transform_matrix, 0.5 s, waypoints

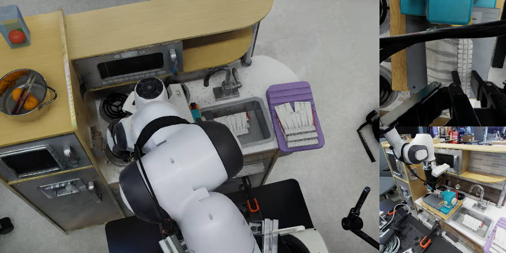R 562 120 161, 7 -1 -100, -99 -13 -6, 17. Camera -21 131 1462, 41 -8 -91, -19 -98 0
matrix: 0.134 -0.989 0.067 0.562 -0.991 -0.135 -0.013 0.120 0.022 -0.065 -0.998 0.161; gripper: 0.017

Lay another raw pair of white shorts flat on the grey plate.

matrix: 0.133 -0.991 -0.002 0.533 -0.991 -0.133 0.000 0.113 -0.001 0.002 -1.000 0.112; gripper: 0.000
